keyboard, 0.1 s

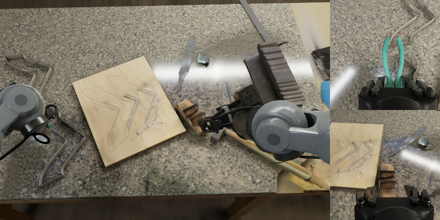R 123 737 378, -30 82 49, 85 0 52, 68. L -371 792 375, -29 91 31, 74 0 68, 38. Camera 856, 0 88 47, 100 0 0

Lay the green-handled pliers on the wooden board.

L> d30 f1 w4 e5 x16
